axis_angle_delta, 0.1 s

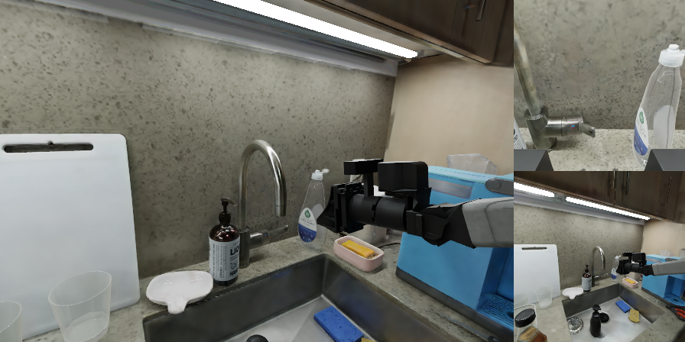R 657 -30 168, 98 -1 -20, -1 -100 0, 26. Camera 305 397 401, 82 -53 -22, -54 -84 4

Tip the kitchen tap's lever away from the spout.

position: 0.1 0.0 -0.3; rotation: 0.51 0.76 0.40 0.3; gripper: 2.6
